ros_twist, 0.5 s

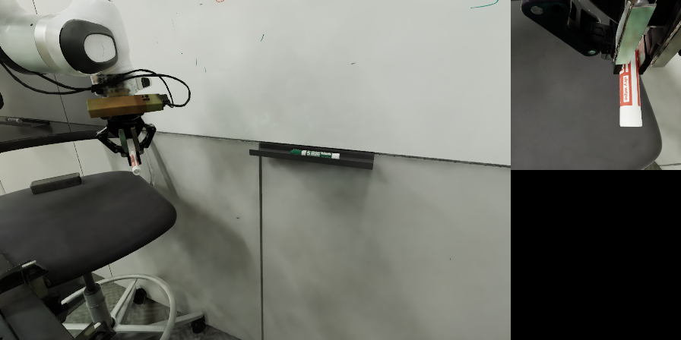R 473 238 96, 10 12 -99, 90 -44 3, 18. Camera 157 -378 302, 75 55 -36, 58 -81 -2

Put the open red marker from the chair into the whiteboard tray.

twist: {linear: {x: 0.173, y: -0.167, z: 0.053}, angular: {x: -0.02, y: -0.30, z: 0.40}}
gripper: {position: 0.000}
